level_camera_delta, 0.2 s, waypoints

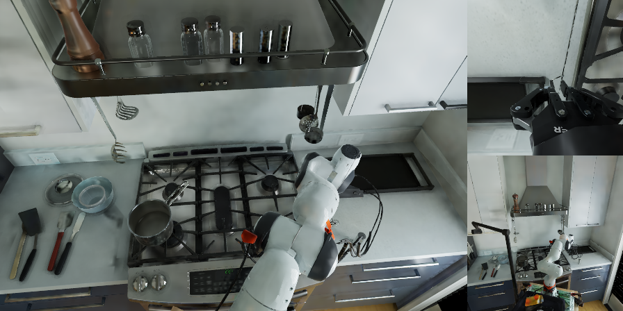R 405 1113 753, 1 98 18, -100 1 -3, 22. Camera 1196, 0 76 65, 100 1 0

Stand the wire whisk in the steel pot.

R474448446498500502478
